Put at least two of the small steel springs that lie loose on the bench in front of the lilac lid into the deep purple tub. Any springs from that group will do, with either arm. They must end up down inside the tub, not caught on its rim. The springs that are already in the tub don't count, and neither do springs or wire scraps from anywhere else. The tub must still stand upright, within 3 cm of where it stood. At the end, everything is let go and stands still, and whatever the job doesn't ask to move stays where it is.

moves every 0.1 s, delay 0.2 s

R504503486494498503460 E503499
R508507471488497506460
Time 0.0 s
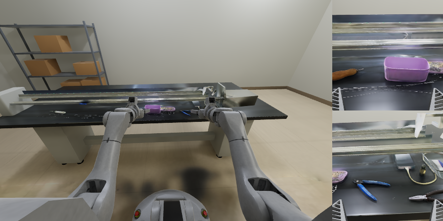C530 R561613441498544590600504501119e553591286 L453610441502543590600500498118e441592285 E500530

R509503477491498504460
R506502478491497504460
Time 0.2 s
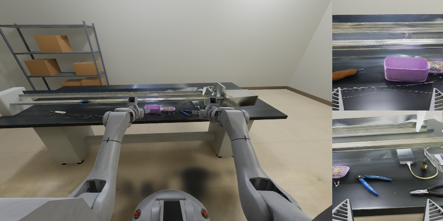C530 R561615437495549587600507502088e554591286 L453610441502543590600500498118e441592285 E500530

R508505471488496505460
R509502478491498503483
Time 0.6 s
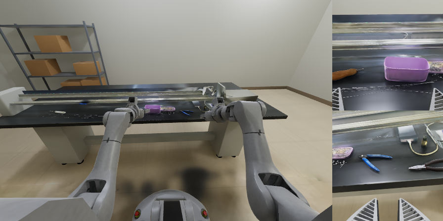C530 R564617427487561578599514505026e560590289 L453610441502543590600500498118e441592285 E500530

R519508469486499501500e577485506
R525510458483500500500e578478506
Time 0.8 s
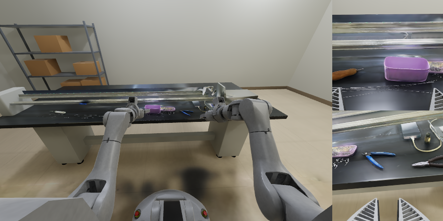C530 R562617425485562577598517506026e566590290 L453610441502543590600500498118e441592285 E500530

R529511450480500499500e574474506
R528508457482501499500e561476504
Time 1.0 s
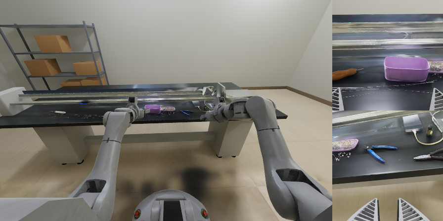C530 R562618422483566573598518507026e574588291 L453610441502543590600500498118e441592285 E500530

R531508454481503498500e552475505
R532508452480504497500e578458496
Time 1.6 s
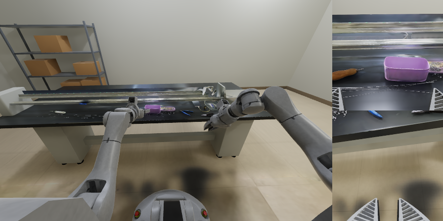C530 R564625399481585550598520503026e604574290 L453610441502543590600500498118e441592285 E500530

R525486492495507495500
R515498476489507495500e525440506
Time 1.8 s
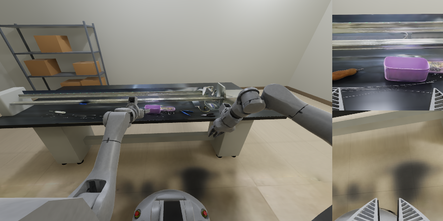C530 R570627393487590542599515496026e615563290 L453610441502543590600500498118e441592285 E500530

R517488488494507495500e519446507
R519481491494509495500e514442509
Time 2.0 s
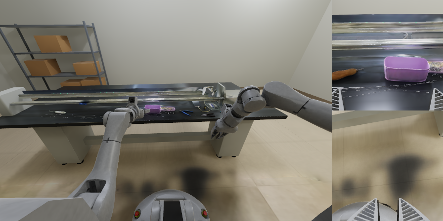C530 R572630387491593535599512493026e620556290 L453610441502543590600500498118e441592285 E500530

R516483486492510495500
R510480496496508496500e503451512
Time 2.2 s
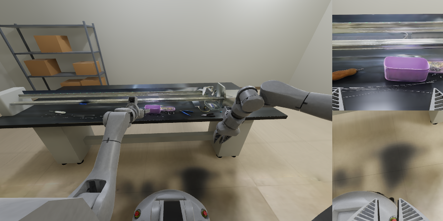C530 R575632381496596527599507488026e623546291 L453610441502543590600500498118e441592285 E500530

R509481496496505498500e501462509
R506484494495503501500
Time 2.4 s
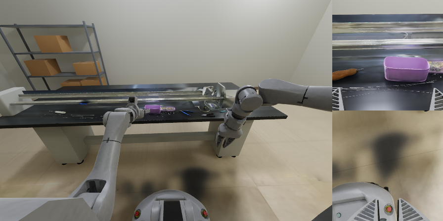C530 R578632375500598520598503482026e625537293 L453610441502543590600500498118e441592285 E500530

R506493488493502501500
R505499490495501500500
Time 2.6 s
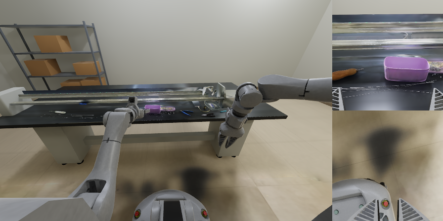C530 R579630373502599516598502479026e625531294 L453610441502543590600500498118e441592285 E500530

R504498494497500500500
R504500490496500500500e499487503
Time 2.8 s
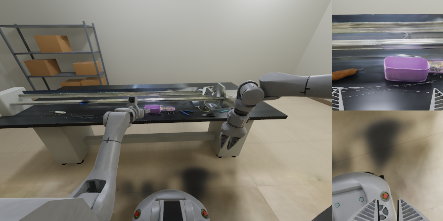C530 R580630370501599511597502477026e625529295 L453610441502543590600500498118e441592285 E500530

R505502488495501500500e498485504
R501494498498501501500
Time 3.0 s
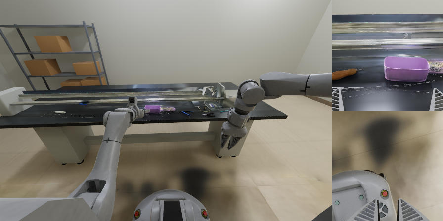C530 R581630368501600508597501477026e624527295 L453610441502543590600500498118e441592285 E500530

R500496498498500500500
R501500494497500500500
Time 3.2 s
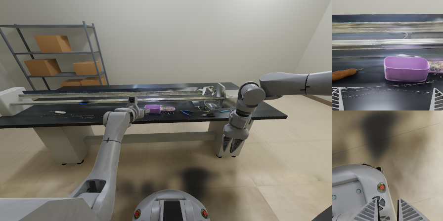C530 R582630366501600505597500476026e624525296 L453610441502543590600500498118e441592285 E500530

R503501493e498486504
R504501493497500500500e498483504
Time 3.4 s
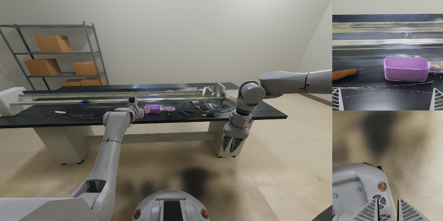C530 R582630365500600504597501476026e624524296 L453610441502543590600500498118e441592285 E500530

R500493502
R499495502
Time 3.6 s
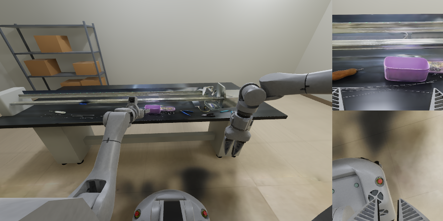C530 R583632362501600501597499476026e624522296 L453610441502543590600500498118e441592285 E500530

R500499499e498495502
Re498495502
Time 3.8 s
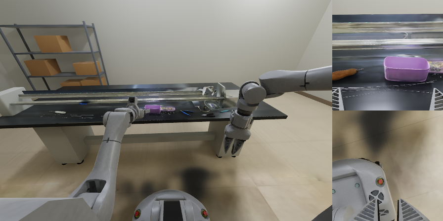C530 R583631362501600501597500476026e623520297 L453610441502543590600500498118e441592285 E500530

R499498503
R499498502
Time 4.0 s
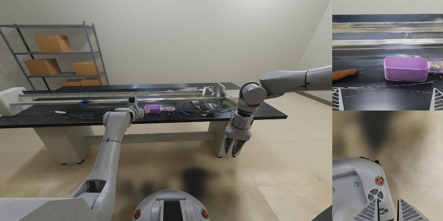C530 R583631362501600500597499476026e624520297 L453610441502543590600500498118e441592285 E500530

hold
B505501504
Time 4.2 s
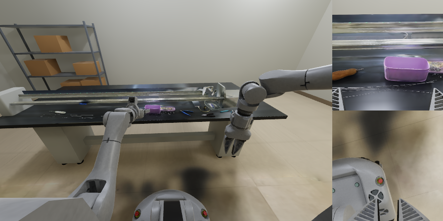C530 R583631362501600500597500476026e623519297 L453610441502543590600500498118e441592285 E500530

B510503508
B514504511
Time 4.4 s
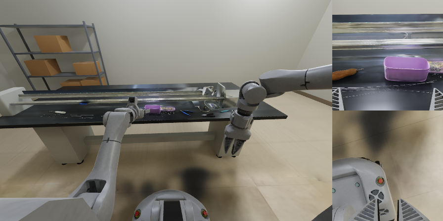C530 R583630362500600501597500476026e623519297 L453610441502543590600500498118e441592285 E500530

B518506512
B520507512
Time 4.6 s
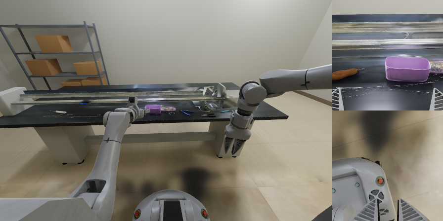C530 R583630363500600501597500476026e623519298 L453610441502543590600500498118e440592285 E500530

B521507512
B521507512
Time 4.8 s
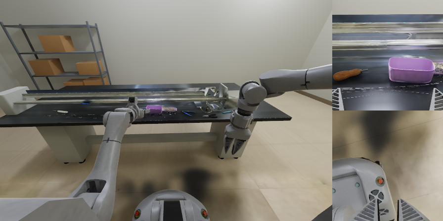C530 R581631363500600501597500476026e622519298 L451610442501543590600500499118e439592286 E500530

B521507513
B521507513
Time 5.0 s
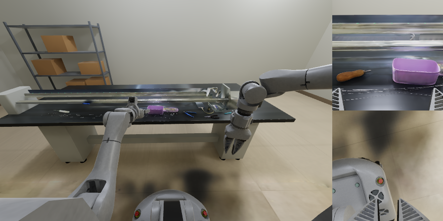C531 R583635359500600501597500475026e624524293 L454615438502543590600500498118e441597282 E500530

B521507513
B521508513
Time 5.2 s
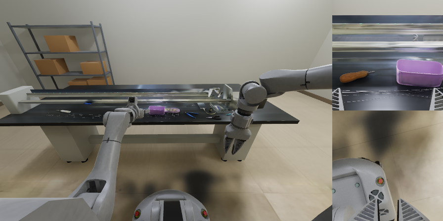C531 R584630362500600501597500477026e625519297 L454609440501543590600500499118e442591284 E500530

B521508512
B521508513
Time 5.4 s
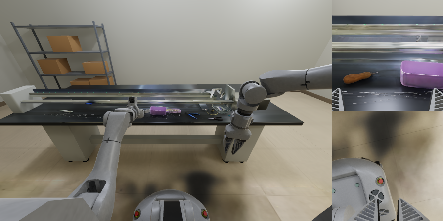C530 R581630359500600501597500476026e621518294 L451609438502543590600500498118e438591282 E500530

B521507512
B521507513
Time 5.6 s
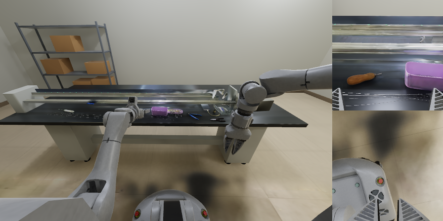C531 R581631362500600501597500476026e621520296 L451611441502543590600500498118e438593285 E500530

B521507513
B521507513
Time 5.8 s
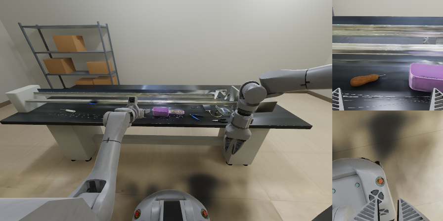C530 R583633359500600501597500475026e623522294 L454612440503543590600500497118e439594284 E500530

B521507513
B521507513
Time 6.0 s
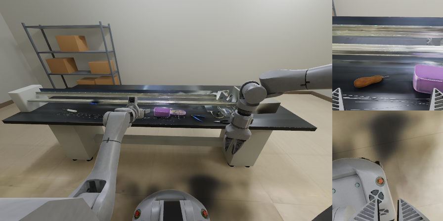C530 R584632358500600501597500476026e624521293 L454611437502543590600500498118e441593281 E500530

B521507513
B521507513
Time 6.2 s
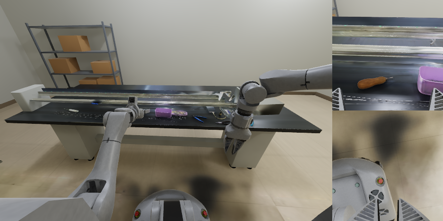C530 R584632358500600501597500476026e624521293 L454611437502543590600500498118e441593281 E500530

B521508512
B521508512
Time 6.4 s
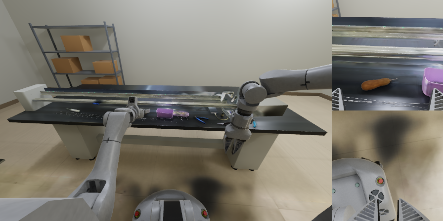C531 R581633362500600501597500477026e622521297 L451612440501543590600500499118e440594284 E500530

B521508512
B521507513
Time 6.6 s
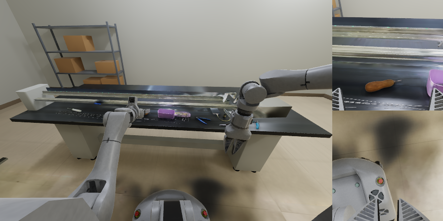C530 R579627365500600501597500476026e620516300 L449607443502543590600500498118e437589287 E500530

B521507513
B521507513
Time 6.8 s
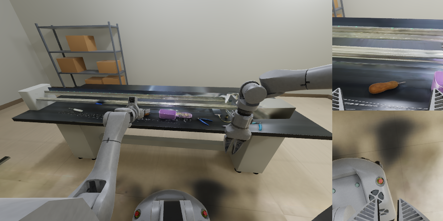C531 R581633360500600501597500476026e622522295 L451613438501543590600500499118e440595282 E500530

B521507513
B521507513
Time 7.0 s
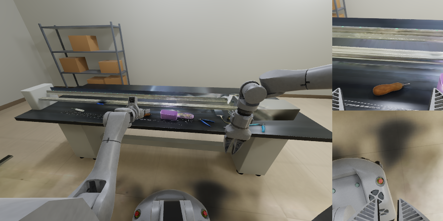C531 R584634361500600501597500477026e625522296 L454613439501543590600500499118e442595283 E500530

B521507513
B521507512
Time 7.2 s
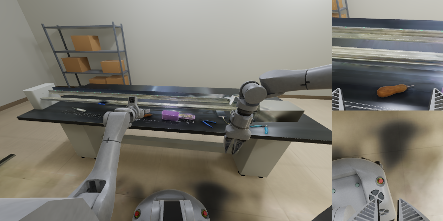C531 R584632365500600501598500479026e627520301 L451611439499543590600500502118e444593283 E500530

B521507512
B521507512
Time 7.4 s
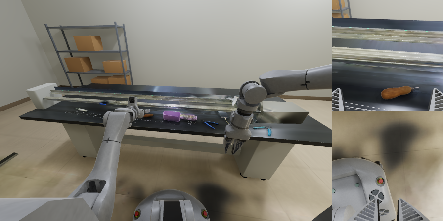C531 R584633361500600501597500477026e625522296 L453612439501543590600500499118e442594283 E500530

B522507513
B522507513
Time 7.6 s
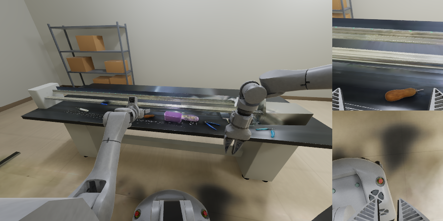C530 R582630363500600501597500476026e623518298 L453609441502543590600500498118e440591285 E500530

B522507513
B521507513
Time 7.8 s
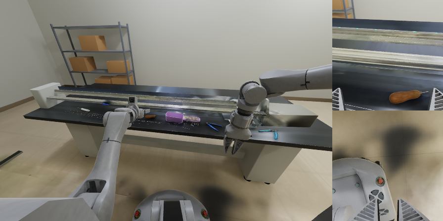C530 R582630362500600501597500475026e622519297 L453610443503543590600500497118e439592287 E500530

B521507513
B521507513
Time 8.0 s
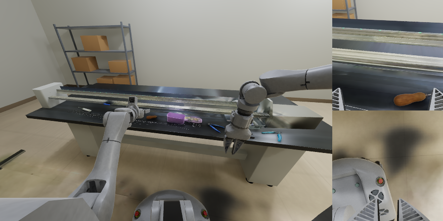C530 R581630362500600501597500476026e622519297 L452609441502543590600500498118e439591285 E500530

B521507513
B521507513
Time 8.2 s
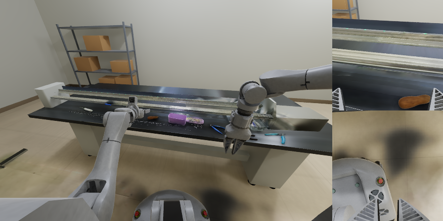C530 R582630361500600501597500476026e622518296 L453609441502543590600500498118e439591285 E500530

B521507512
B521507512
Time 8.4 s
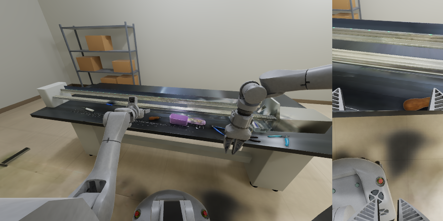C530 R584632361500600501597500476026e624520296 L454611440502543590600500498118e442593284 E500530

B521507512
B521507513
